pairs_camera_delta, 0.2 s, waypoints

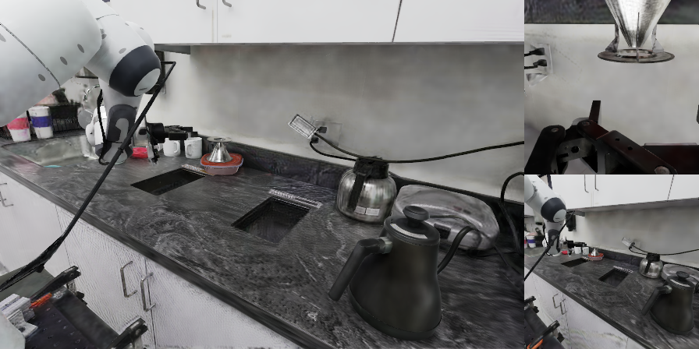R -255 -164 998, 90 -11 42, -43 -34 84, 88. Camera 379, 6 -93 -35

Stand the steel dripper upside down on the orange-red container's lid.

done
